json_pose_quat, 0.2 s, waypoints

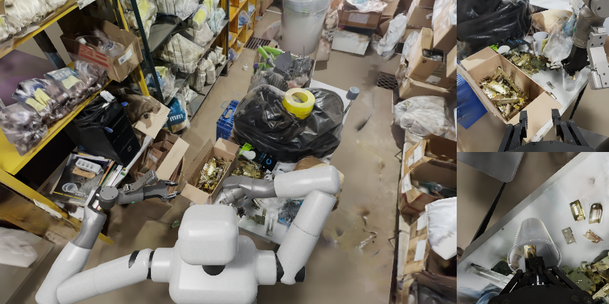R 274 -89 76, 6 -10 -99, 87 50 0, 1. L 303 176 245, 36 -84 -40, -92 -39 0, 35. Camera -138 -31 1199, 55 0 -84, 2 -100 2
{"right": {"position": [0.274, -0.089, 0.076], "rotation": [0.053, 0.499, 0.864, -0.029], "gripper": 0.001}, "left": {"position": [0.303, 0.176, 0.245], "rotation": [0.302, 0.699, -0.462, 0.455], "gripper": 0.035}}

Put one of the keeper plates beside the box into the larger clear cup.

{"right": {"position": [0.270, -0.088, 0.072], "rotation": [0.066, 0.495, 0.865, -0.038], "gripper": 0.000}, "left": {"position": [0.303, 0.175, 0.245], "gripper": 0.036}}
